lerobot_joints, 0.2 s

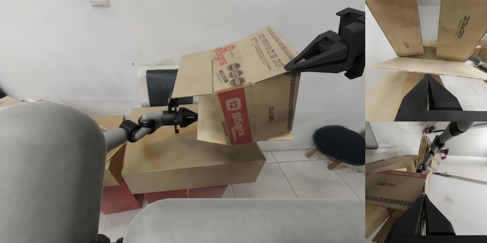R joints -64 98 -45 -119 -7 -74 -15, 340 -151 423, 8 86 -50, 0 50 87, 2. L joints -24 50 -47 -102 47 -21 -54, 463 -4 175, 1 -100 4, -100 -1 -1, 0. Torso joints 581. Base. Camera 64 60 548, 71 -1 -70, 0 -100 1
{"right_j1.pos": -64.2, "right_j2.pos": 98.2, "right_j3.pos": -45.2, "right_j4.pos": -119.1, "right_j5.pos": -6.9, "right_j6.pos": -73.8, "right_j7.pos": -14.9, "right_grip.pos": 2, "left_j1.pos": -24.5, "left_j2.pos": 50.1, "left_j3.pos": -46.6, "left_j4.pos": -102.1, "left_j5.pos": 47.4, "left_j6.pos": -20.7, "left_j7.pos": -54.3, "left_grip.pos": 0, "t1.pos": 581.0, "forward.pos": 0.0, "left.pos": 0.0, "turn_left.pos": 0.0}

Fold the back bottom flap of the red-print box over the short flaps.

{"right_j1.pos": -64.2, "right_j2.pos": 98.2, "right_j3.pos": -45.2, "right_j4.pos": -119.1, "right_j5.pos": -6.8, "right_j6.pos": -73.8, "right_j7.pos": -15.0, "right_grip.pos": 0, "left_j1.pos": -27.6, "left_j2.pos": 53.2, "left_j3.pos": -47.0, "left_j4.pos": -106.9, "left_j5.pos": 50.2, "left_j6.pos": -17.5, "left_j7.pos": -51.9, "left_grip.pos": 0, "t1.pos": 581.0, "forward.pos": 0.0, "left.pos": 0.0, "turn_left.pos": 0.0}
